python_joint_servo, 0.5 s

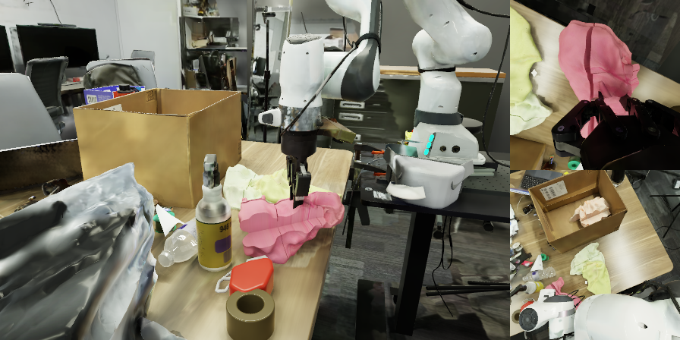R joints 27 38 28 -114 -30 144 52, 335 501 111, 0 0 -100, -39 92 0, 31. Camera 204 1222 456, 28 -89 -35, -95 -30 0
arm.servo_j([0.480, 0.664, 0.494, -1.990, -0.522, 2.514, 0.905])
arm.gripper.move(0.031)

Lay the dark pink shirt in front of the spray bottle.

arm.servo_j([0.477, 0.661, 0.495, -1.991, -0.523, 2.514, 0.903])
arm.gripper.move(0.008)
